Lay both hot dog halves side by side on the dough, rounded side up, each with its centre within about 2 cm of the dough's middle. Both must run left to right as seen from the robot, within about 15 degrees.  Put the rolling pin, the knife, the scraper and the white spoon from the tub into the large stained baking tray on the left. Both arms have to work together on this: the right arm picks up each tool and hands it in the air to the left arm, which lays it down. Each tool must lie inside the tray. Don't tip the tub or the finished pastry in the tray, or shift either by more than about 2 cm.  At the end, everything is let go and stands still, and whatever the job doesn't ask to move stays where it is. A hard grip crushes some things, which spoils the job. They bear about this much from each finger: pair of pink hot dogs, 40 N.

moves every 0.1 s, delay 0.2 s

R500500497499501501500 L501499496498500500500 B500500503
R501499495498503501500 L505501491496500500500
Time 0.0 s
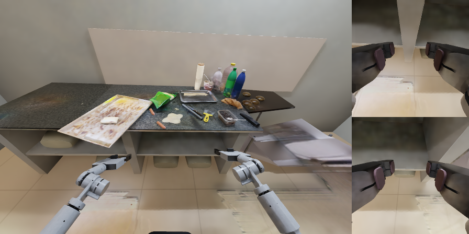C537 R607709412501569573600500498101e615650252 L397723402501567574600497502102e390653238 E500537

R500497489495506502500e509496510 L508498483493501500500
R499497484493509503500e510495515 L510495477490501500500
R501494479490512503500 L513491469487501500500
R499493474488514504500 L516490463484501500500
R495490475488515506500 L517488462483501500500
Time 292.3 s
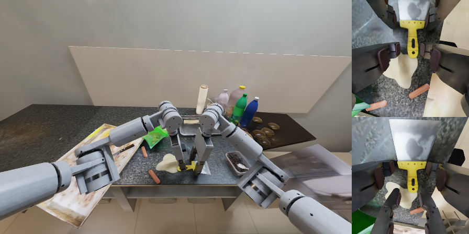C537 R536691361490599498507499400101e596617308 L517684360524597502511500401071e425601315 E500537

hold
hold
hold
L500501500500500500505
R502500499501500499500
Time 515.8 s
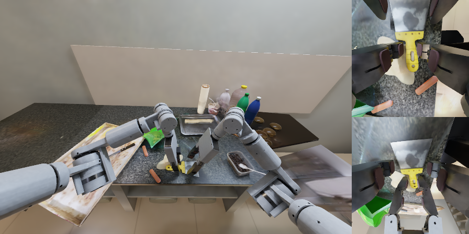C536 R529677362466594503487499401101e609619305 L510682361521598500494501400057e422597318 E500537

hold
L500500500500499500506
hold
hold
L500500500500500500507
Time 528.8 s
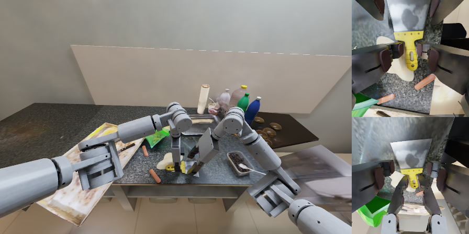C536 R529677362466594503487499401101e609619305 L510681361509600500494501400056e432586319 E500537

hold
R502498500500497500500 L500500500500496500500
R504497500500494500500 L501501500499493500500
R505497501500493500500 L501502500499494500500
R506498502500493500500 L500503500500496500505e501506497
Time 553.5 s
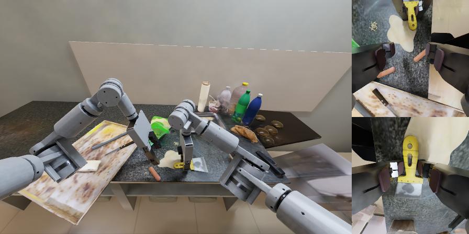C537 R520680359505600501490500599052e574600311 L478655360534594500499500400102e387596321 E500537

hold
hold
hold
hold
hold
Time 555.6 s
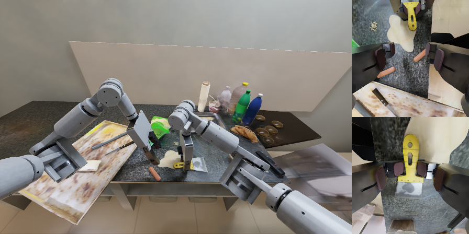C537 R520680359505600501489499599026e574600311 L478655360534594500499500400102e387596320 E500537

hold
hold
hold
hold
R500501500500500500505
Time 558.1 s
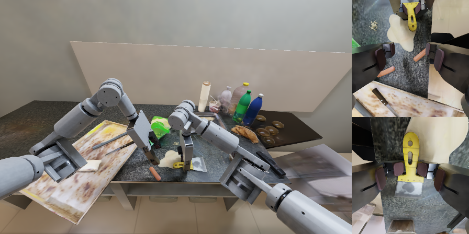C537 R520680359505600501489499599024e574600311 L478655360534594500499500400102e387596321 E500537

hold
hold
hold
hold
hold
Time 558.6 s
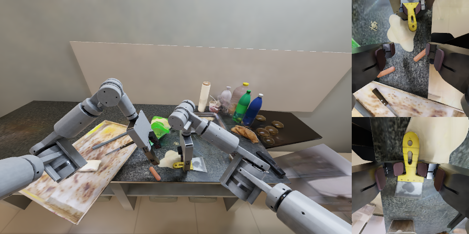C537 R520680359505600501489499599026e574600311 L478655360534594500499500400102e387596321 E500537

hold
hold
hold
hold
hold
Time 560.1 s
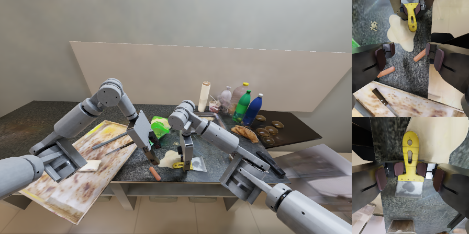C537 R520680359505600501489499599024e574600311 L478655360534594500499500400102e387596321 E500537

hold
hold
hold
hold
hold
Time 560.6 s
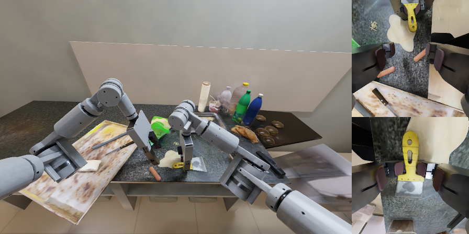C537 R520680359505600501489499599023e574600311 L478655360534594500499500400102e387596321 E500537

hold
hold
hold
hold
hold
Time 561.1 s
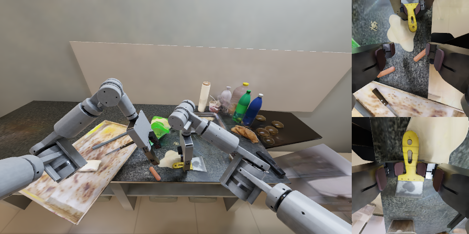C537 R520680359505600501489499599023e574600311 L478655360534594500499500400102e387596321 E500537

hold
hold
hold
hold
hold
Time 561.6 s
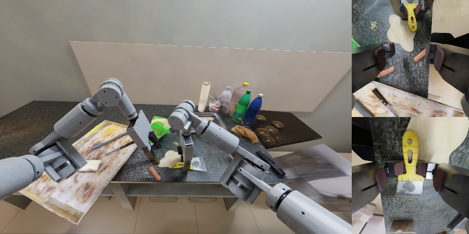C537 R520680359505600501489499599024e574600311 L478655360534594500499500400102e387596321 E500537

hold
hold
hold
hold
hold
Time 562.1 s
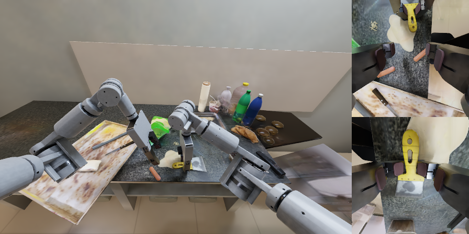C537 R520680359505600501489499599025e574600311 L478655360534594500499500400102e387596321 E500537

hold
hold
hold
hold
hold
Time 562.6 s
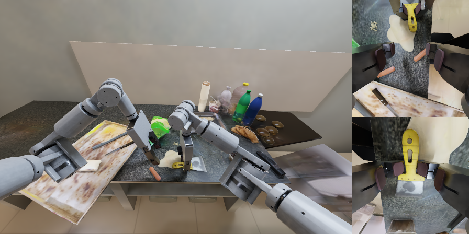C537 R520680359505600501489499599026e574600311 L478655360534594500499500400102e387596321 E500537

hold
hold
hold
hold
hold
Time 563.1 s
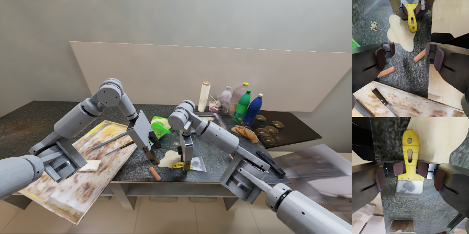C537 R520680359505600501489499599026e574600311 L478655360534594500499500400102e387596321 E500537

hold
hold
hold
hold
hold
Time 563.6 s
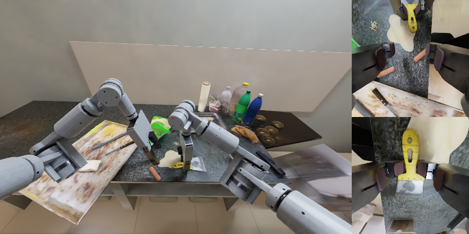C537 R520680359505600501489499599026e574600311 L478655360534594500499500400102e387596321 E500537

hold
R500498500
R500496500
R500494500
R500493500500500500505
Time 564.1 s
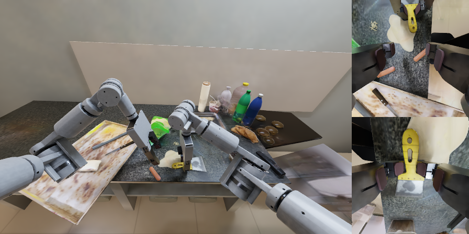C537 R520680359505600501489499599024e574600311 L478655360534594500499500400102e387596321 E500537

R499492500
R500492500
R500493501500500500507
R499495501
R499497500
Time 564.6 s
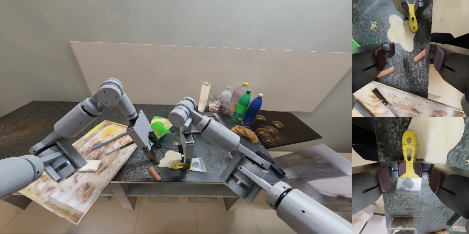C537 R521676359505600501489499599025e574598312 L478655360534594500499500400102e387596321 E500537

R500500500
R500500500
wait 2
R500500500500500500532
R500500500500500500532
R500500500500500500511
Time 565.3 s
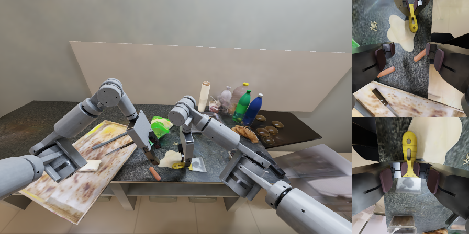C537 R521675359505600501489499599042e574597312 L478655360534594500499500400102e387596321 E500537

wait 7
R498504499
R495507498500498500500
R495509498
R497510499
R499510499
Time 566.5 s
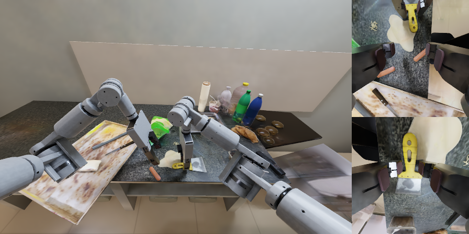C537 R519677359505600501488499599056e573598312 L478655360534594500499500400102e387596321 E500537

R500509499
R500505500
hold
hold
hold
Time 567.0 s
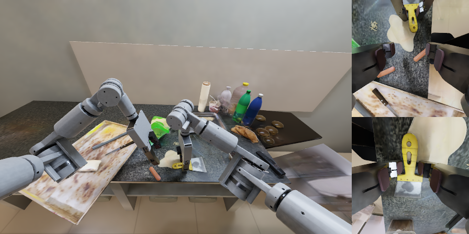C537 R519679359505600502488499599054e573599311 L478655360534594500499500400102e387596321 E500537

R501502500500500500476
R501502500500500500476
R500502499
R500502500500499500509
hold
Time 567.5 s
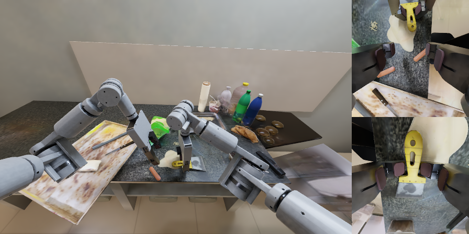C537 R519680359505600501488499599033e573599311 L478655360534594500499500400102e387596321 E500537

hold
R500501500499500500505
hold
R500501500500500499505
hold
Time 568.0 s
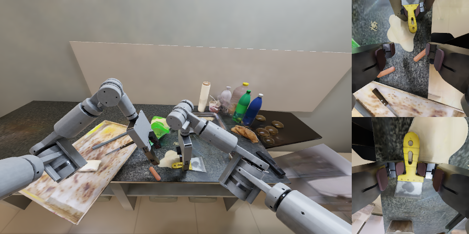C537 R519680359505600501487500599031e573599311 L478655360534594500499500400102e387596321 E500537

hold
hold
hold
R505501499
R509501498500501501500
R511501497500499501500
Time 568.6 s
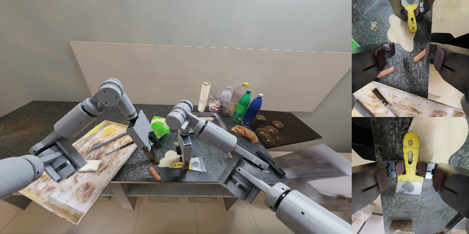C537 R519680359505600501487499599033e573599311 L478655360534594500499500400102e387596321 E500537

R513502497500497500500
R514502497500496500500
R514502496500494500500
R514502497500492500500
R513502497499492500500
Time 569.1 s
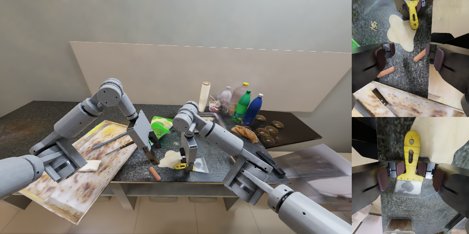C537 R525680357504600502481499598033e579603311 L478655360534594500499500400102e387596321 E500537

R513501497499491500500
R513501497500489500500
R514502496500488500500
R514502496500487500500
R514502496500486500500
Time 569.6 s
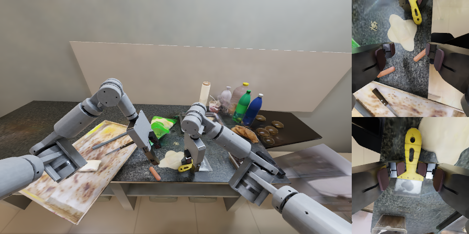C537 R531680355504600503463499593032e587606311 L478655360534594500499500400102e387596321 E500537

R513501496500485500500
R513501496500484499500
R513501496500483499500
R510501497500487500500
R500500500500500500500
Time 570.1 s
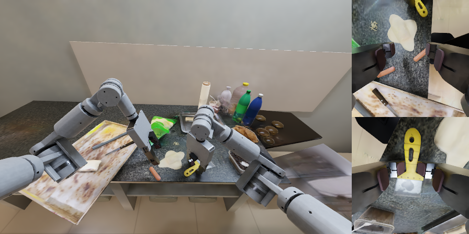C537 R538680353504600504438499578032e593608311 L478655360534594500499500400101e387596321 E500537

R500500500500500500500
R501500498499497500500
R502501500
hold
hold
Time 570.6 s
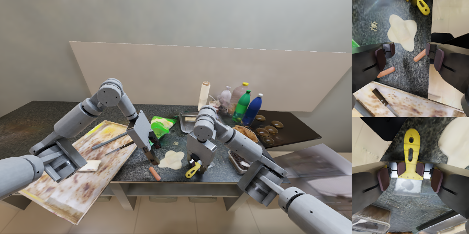C537 R538680353503600504435499576033e596609311 L478655360534594500499500400101e387596321 E500537

hold
R503500501500496500500
R506500501500492500500
R511500501500487500500
R514500501500484499500e509507497
R515500500500482499500e507509495
R512501498500481500500
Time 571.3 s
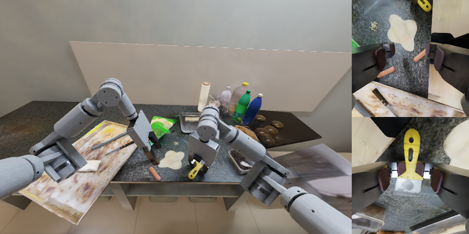C537 R543679353503600505422500563033e599609311 L478655360534594500499500400101e387596321 E500537

R512501497500477500500
R514501496500472500500
R515501496500469500500e514509494
R516501497500468500500e511511493
R512501495499466500500
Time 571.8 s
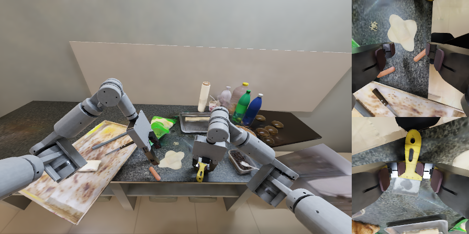C537 R549679352501600506402499519032e607611310 L478655360534594500499500400101e387596321 E500537

R513501496499463500500
R500500500500500500500
R500500500500500500500
R497501497499487501500
R499501502500496500500
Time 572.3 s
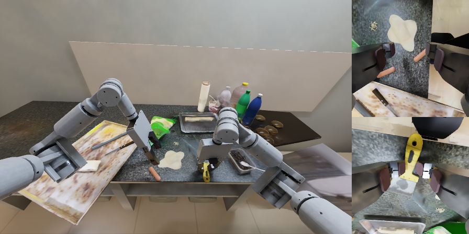C537 R550678350498600506401499483032e611612308 L478655360534594500499500400101e387596321 E500537

R496501502
hold
hold
hold
R499500500500503500524
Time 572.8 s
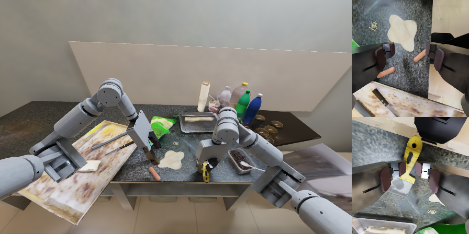C537 R551679350498600506402500480031e611612309 L478655360534594500499500400101e387596320 E500537

R499499500500505500524
R500497500500510500512
R501496500499516499500e482509496
R501496499499517499500e478511495
R498496497500517500500
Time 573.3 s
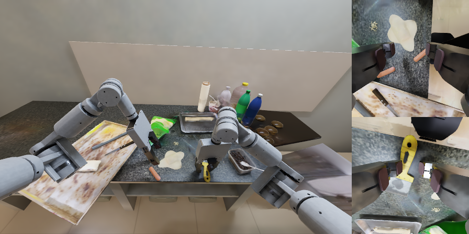C537 R552677351500600506400500496057e609613308 L478655360534594500499500400101e387596321 E500537

R500497498500512500500
R500499499500507501500
hold
Re495503498
Re494503499
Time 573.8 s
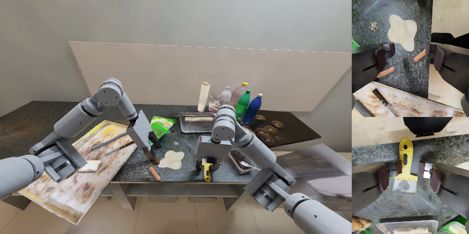C537 R551676350501600506401500515057e603615307 L478655360534594500499500400101e387596321 E500537

hold
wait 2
R503501500
R507501500
R508503499500501499500
R508504499
